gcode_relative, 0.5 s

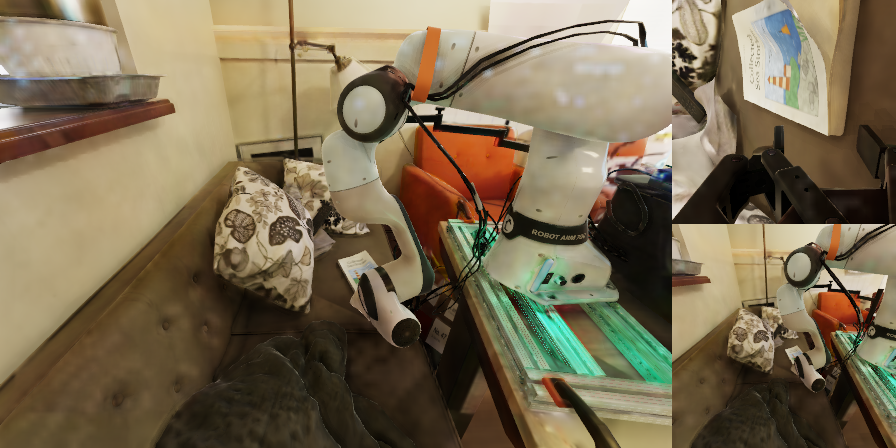R 317 -205 -577, 27 -83 -48, -26 42 -87, 57. Camera 329 484 78, 10 -86 -50, -99 -12 0

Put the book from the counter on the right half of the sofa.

G91 G1 X4.3 Y6.6 Z73.9 A3.5 B1.1 C0.1 S87.6
